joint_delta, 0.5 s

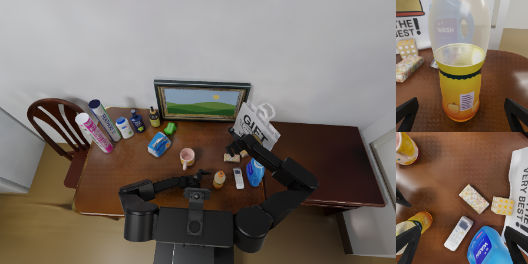R joints -64 49 70 -106 -73 -13 74, 455 -196 261, 26 22 -94, 64 -77 0, 99. L joints 26 -26 -74 86 28 -18 10, 300 -75 79, 16 -97 -16, -99 -17 0, 99. Camera -87 -4 1350, 50 2 -87, 6 -100 1

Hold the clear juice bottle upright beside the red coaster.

R500500500500500500500501 L509571493448493516480501
